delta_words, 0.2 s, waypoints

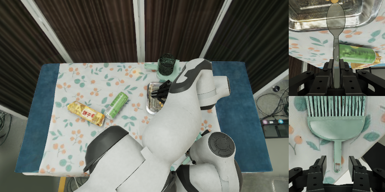R 197 824 65, -1 100 -3, 66 -1 -75, 34. L 46 804 352, -81 57 14, -18 -2 -98, 8. Camera 911, -1 92 39, 100 1 0

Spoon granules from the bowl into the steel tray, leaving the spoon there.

R right 1 down 1 near 1 tipaway 2 tipright 1 close 1 L right 4 up 4 away 2 tipright 1 close 8
